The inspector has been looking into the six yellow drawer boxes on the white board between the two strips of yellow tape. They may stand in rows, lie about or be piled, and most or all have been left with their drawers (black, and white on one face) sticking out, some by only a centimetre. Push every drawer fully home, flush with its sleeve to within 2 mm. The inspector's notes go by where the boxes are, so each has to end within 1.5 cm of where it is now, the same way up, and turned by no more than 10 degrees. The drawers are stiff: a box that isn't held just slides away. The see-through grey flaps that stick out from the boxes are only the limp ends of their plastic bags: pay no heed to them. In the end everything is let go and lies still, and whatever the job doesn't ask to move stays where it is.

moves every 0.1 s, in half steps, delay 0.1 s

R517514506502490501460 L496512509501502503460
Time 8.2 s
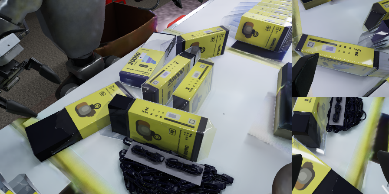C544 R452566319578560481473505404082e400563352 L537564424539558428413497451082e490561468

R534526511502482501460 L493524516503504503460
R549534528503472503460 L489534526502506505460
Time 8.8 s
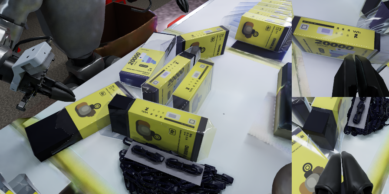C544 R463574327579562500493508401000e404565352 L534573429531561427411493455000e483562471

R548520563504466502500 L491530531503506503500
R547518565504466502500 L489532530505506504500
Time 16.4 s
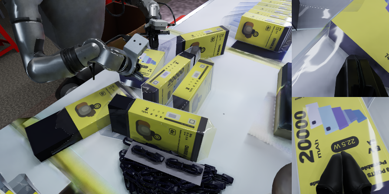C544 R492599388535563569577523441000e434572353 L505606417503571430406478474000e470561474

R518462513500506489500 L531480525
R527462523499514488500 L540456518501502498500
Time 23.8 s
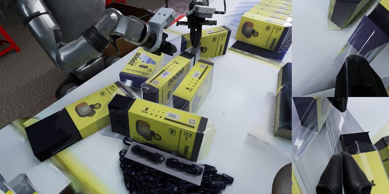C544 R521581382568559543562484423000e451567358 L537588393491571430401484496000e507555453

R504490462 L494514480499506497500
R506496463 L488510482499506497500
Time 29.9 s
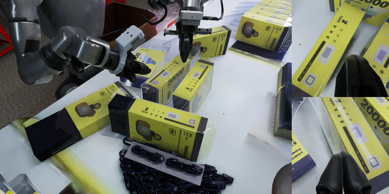C544 R498583360574557535547492412000e426571352 L521577358487568427401495513000e510556427

R446510469503512497500 L470502434499504493500
R447510467502512496500 L471502432500504491500
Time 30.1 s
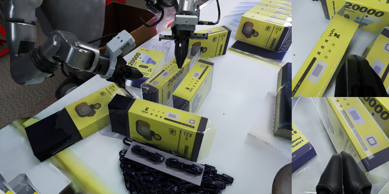C544 R492585356576556532542494409000e419572354 L517577351486567427401496515000e509556421

R445512467502510496500 L468504429498504490500
R446514465501510498500 L469504431498506490500
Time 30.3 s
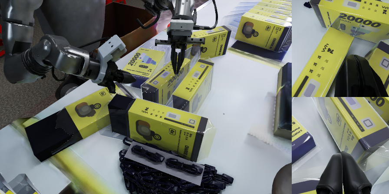C544 R488586354577556530539495408000e415572355 L515578346486567427401498516000e507556417

R448514464503510499500 L469506431498506490500
R452518461503510499500 L473508433498504490500
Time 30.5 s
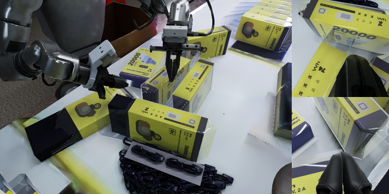C544 R483588350579555527536495407000e409572358 L511578338486566426402500519000e504555411

R455518462503510499500 L472510439497504492500
R466514474502508501500 L483508455497504492500
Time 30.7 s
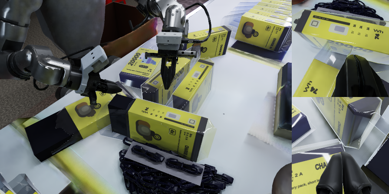C544 R480589347580555526534496406000e407572359 L508579334486566426402502519000e503554408

R476512476502506501500 L486506463499504493500
R483514479502506501500 L488506468499504493500
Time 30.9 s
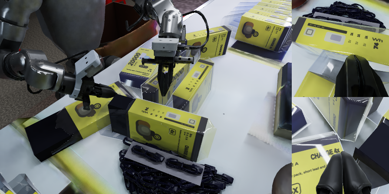C544 R478589345581554524532495405000e405571360 L507580331487566426402503520000e501553405

R485516480503504503500 L486506472498504495500
R487514485503504503500 L491506476498502495500
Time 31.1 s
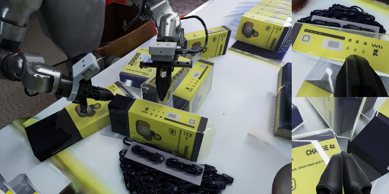C544 R477590343581554523530495405000e405571360 L506581328486566426402503521000e499553403

R488512488 L490502478498502495500
R491510491 L492500483498502495500
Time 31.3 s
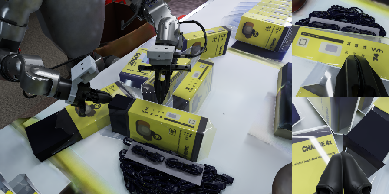C544 R477591342581554523529496405000e405571360 L505581327487565426402504521000e498552402

R490512493504502502500 L491500485498504495500
R490510493 L491498485498504495500
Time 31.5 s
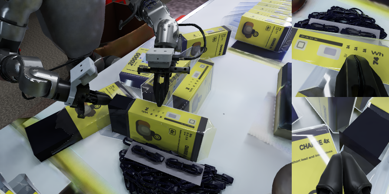C544 R476591341581554522529496404000e405571360 L505582326487565425402504521000e497552401

R490510493503504503500 L491498485498504495500
R491510496 L491498485498504495500
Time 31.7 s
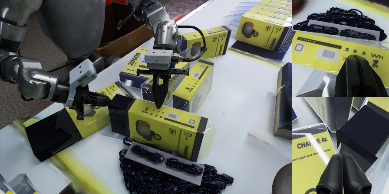C544 R476591340581554522529496404000e405571360 L504582325487565425402505521000e497551400

R491510496 L494496489498504495500
R492508499 L495496491
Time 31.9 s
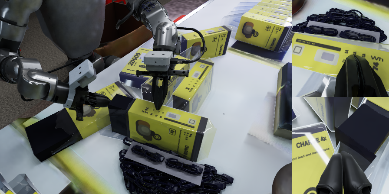C544 R476592340581554522528497404000e405571360 L504583324487565425403505522000e497551399

R494506499 L496494494
R493506501 L495494496
